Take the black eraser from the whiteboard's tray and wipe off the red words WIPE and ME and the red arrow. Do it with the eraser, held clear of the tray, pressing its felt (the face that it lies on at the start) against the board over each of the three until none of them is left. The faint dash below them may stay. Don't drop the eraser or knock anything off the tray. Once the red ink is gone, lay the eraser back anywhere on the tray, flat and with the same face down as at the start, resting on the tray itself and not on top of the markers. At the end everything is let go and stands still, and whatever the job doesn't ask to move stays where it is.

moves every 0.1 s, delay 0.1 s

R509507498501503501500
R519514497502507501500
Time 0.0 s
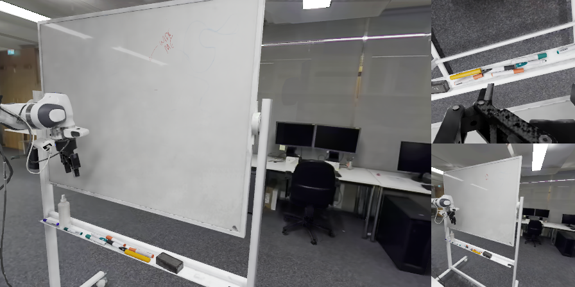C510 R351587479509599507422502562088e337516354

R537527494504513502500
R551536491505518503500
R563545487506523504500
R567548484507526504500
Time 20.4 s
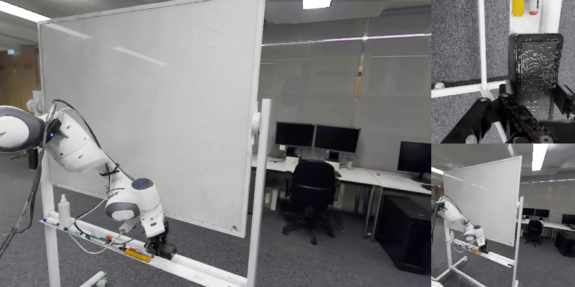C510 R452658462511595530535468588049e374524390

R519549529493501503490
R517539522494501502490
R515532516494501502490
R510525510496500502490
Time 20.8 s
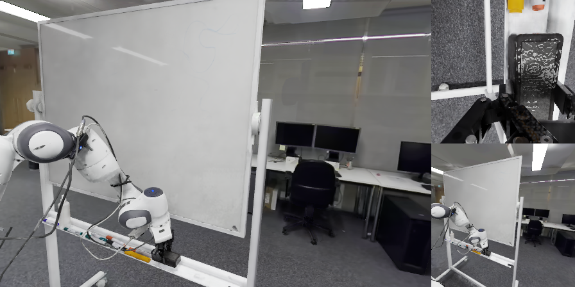C510 R455671468510597524536474590049e381532400

R507521506497500503490
R504516503497500503490
R503512501498500503490
R502507500
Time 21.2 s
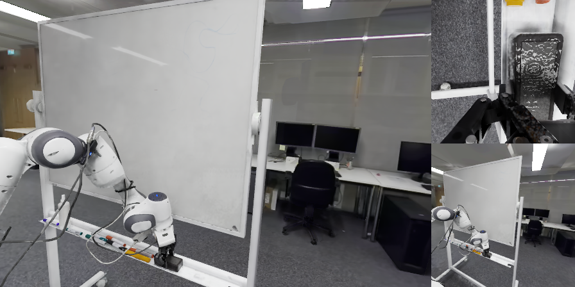C510 R457677470510597521536477590049e384537405

R501503500
hold
hold
hold
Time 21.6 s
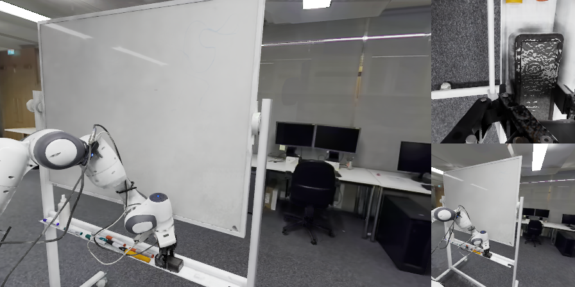C510 R457678470509597520536478590049e385538406

hold
hold
hold
R499502499
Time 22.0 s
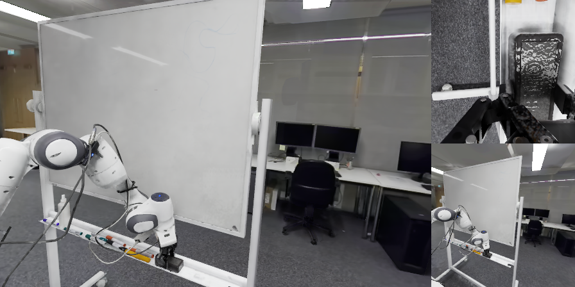C510 R457678470508598520537479591049e385538406

R499501499
R499501499
R499501499
R499501499
R499501499500500500514
R499501499500500500513
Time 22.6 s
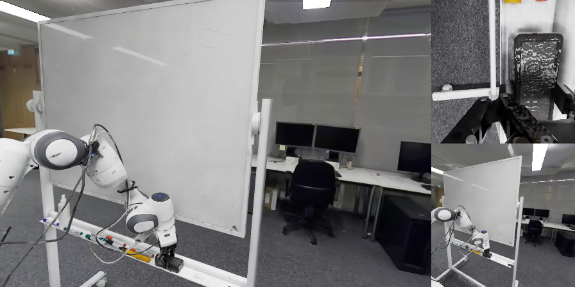C510 R457678470508598520537479591049e385538406

R499501499500500500513
R500500499500500500507
R500496502
R500496502
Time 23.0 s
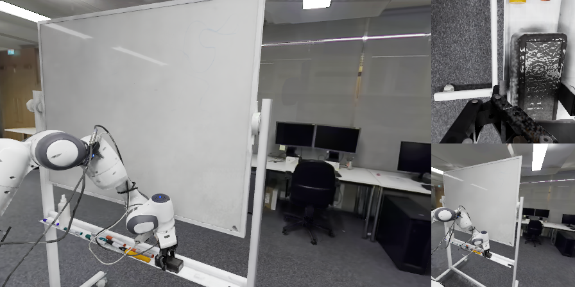C510 R457679470507598519537480591062e385539407

R500496502
R500496502
R500496502
R500496502
R500496502
R500492501
R500487501
R499477498502500499526
R497467495503500498526
R492456488505500498524
R486449480507500497515
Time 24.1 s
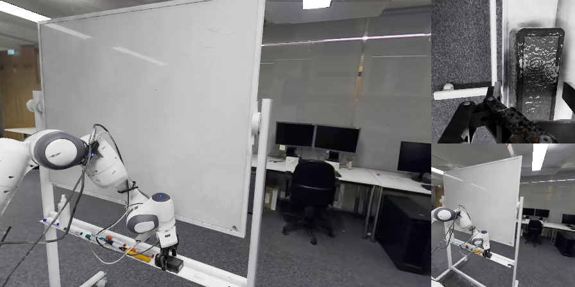C510 R458677469508598520537479590078e385537405

R481446472507500497506
R479446465507499497500
R480453467506499496500
R482459470505498496500
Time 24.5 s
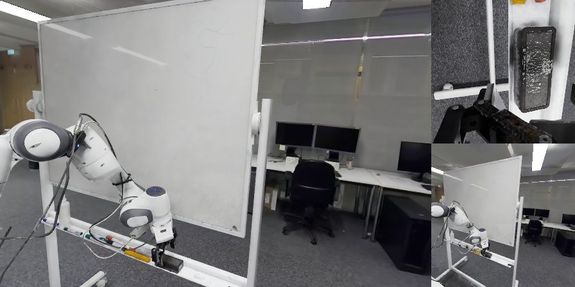C510 R455665462509596525539474588088e379529397

R486470480504498496500
R489479488503498497500
R493485494503499497500
R495489497502499497500
